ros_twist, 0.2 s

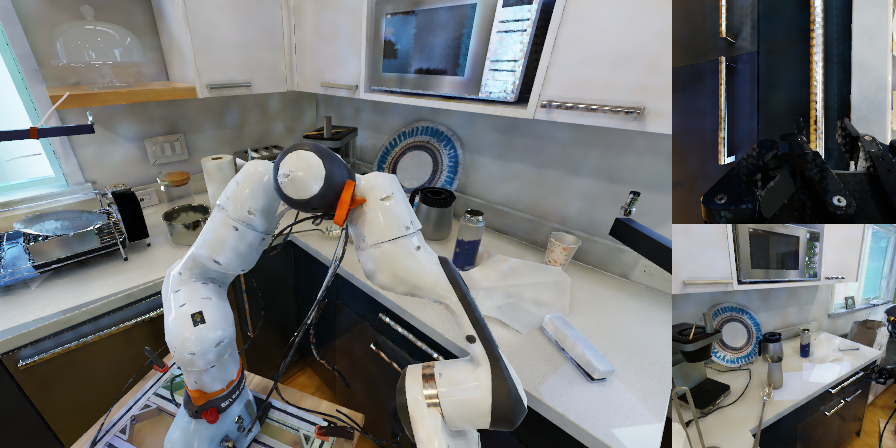R 225 -491 -51, 87 -7 -49, 46 -24 86, 36. Camera -317 -402 626, 82 32 -47, 36 -93 0

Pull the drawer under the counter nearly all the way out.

twist: {linear: {x: 0.002, y: -0.001, z: 0.002}, angular: {x: 0.00, y: -0.01, z: 0.01}}
gripper: {position: 0.036}
